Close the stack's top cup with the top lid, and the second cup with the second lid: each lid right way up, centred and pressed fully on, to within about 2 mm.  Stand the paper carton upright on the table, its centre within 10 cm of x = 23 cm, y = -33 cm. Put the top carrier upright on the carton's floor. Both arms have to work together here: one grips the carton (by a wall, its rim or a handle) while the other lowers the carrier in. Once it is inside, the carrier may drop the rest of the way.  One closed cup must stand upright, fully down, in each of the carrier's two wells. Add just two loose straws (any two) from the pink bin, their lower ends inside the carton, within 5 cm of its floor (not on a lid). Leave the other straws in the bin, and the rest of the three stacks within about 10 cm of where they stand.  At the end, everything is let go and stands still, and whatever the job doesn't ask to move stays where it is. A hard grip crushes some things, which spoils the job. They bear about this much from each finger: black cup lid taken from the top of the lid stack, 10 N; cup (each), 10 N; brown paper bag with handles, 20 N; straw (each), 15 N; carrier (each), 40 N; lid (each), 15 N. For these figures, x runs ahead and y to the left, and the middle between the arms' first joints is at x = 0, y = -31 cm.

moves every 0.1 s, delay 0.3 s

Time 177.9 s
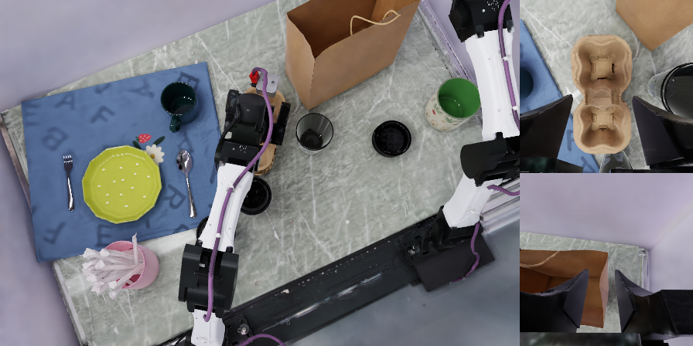C577 R568739413451540578585501553039 L495799350517569570597501476087

R500511499 L499511501
R501519498499501500500 L499520502
R502519498 L499521503500499500500
R501514501 L500520505
R501508504503502501500 L501512507503499500500
R501507504503502501500 L501508508504499499500
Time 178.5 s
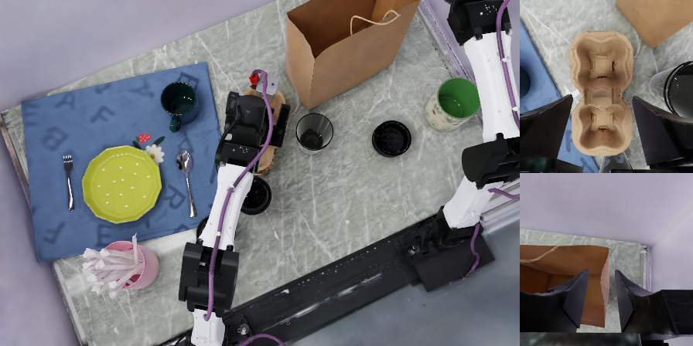C577 R569743411451542577585502553039 L495802349517570569597501476087

R501505504502502501500 L501505507504499499500
R501503504502502501500 L500505507504499499500
R501504504 L500504506503499499500
R501506503 L500504506503499499500
